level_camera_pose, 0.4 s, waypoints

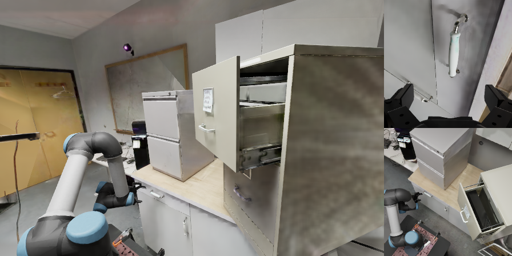R -393 708 981, 82 48 32, 31 -83 47, 85. Camera 669, -1 23 97, 100 6 0
R402677495582548532531417547085

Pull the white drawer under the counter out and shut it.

R404679498582548532530417547045
